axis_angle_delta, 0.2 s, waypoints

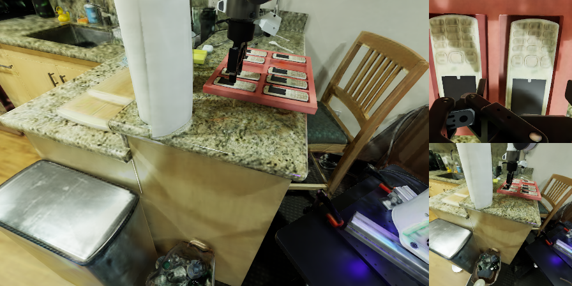R 566 232 44, 0 0 -100, -71 71 0, 88. Camera 31 608 335, 64 -38 -66, -46 -88 6

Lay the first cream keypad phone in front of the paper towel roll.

position: -0.3 0.4 -1.1; rotation: -0.52 -0.06 -0.85 0.1
